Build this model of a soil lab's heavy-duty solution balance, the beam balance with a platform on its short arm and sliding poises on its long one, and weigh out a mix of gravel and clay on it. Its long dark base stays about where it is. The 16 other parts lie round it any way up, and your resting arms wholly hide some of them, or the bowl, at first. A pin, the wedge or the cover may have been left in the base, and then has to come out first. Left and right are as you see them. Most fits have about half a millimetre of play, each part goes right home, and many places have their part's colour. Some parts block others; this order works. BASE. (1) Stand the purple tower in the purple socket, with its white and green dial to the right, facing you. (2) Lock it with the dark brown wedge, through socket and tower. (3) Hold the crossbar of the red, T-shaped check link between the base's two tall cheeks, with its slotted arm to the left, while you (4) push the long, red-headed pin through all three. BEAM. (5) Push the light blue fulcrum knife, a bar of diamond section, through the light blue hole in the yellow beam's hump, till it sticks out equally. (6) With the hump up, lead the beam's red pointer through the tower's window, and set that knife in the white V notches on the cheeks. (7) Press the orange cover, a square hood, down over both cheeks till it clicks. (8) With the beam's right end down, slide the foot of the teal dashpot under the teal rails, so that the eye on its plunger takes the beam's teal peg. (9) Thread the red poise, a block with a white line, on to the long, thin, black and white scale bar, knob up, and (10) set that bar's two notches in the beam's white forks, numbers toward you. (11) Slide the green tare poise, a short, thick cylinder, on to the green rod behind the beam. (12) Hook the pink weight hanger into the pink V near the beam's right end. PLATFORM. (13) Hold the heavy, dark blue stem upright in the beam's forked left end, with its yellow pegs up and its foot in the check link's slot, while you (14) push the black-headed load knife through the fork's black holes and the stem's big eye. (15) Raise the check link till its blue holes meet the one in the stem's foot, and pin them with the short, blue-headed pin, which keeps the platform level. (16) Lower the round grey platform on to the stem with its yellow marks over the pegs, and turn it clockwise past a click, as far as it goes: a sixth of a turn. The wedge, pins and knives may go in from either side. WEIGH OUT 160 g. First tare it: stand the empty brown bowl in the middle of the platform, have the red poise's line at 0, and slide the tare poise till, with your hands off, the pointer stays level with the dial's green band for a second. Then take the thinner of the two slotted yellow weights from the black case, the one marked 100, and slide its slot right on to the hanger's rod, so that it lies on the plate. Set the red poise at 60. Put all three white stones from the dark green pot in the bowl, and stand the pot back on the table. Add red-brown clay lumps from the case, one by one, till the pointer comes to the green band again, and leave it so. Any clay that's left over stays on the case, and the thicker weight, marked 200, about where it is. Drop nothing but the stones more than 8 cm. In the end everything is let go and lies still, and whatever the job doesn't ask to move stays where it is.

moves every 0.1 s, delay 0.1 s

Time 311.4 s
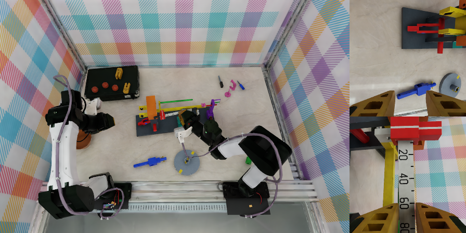C561 R504702368430505571501400508015 L431687345536585538590457511029

R517505508501512501490 L480493518528526504500
R517505508501512501490 L480495518527526504500
R517505508501512501490 L482495517525525504500
R517505508501511501490 L485494515524523504500
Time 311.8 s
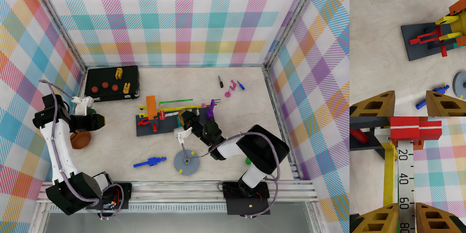C561 R504702368430504572502400507015 L422686348543577547590459486029

R515504508501510501490 L489492513522520504500
R513504508500509500490 L495490510517514504500
R511503508500508500490 L497489508515512503500
R510503508499508499490 L497490506513510502500
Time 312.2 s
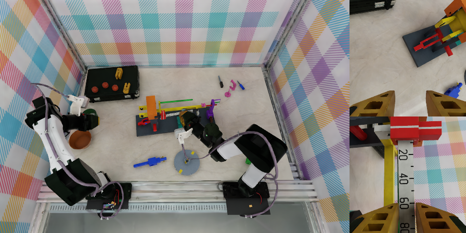C561 R505703368432502573503400506015 L417686351548571551588466466029

R510503508499507499490 L495492506511509501500
R509503508499507499490 L495494505510508500500
R509503508499506499490 L496494505510508500500
R507502507499505499490 L496494504510508500500
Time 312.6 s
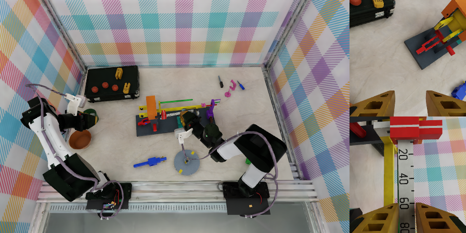C561 R506703368434502575504400506015 L414685352550568553586470458029

R505502505499503499490 L499494504508507500500
R503502503 L502494503506505499500
R501502502 L504494502505503499500
R494501497500496500490 L505494501504502498500
